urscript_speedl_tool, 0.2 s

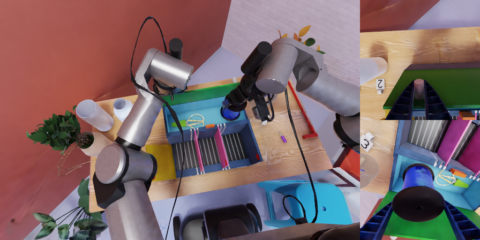R 188 623 323, -9 98 15, -87 0 -48, 88. L -68 621 372, -6 95 32, 99 0 16, 16. Camera 895, -5 93 37, 100 5 0

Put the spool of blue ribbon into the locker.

speedl(in_tool([-0.008, -0.004, 0.028, 0.00, 0.00, 0.00]), a=5) # right
rq_move(136) # right
speedl(in_tool([0.000, 0.000, 0.000, 0.00, 0.00, 0.00]), a=5) # left
rq_move(231) # left
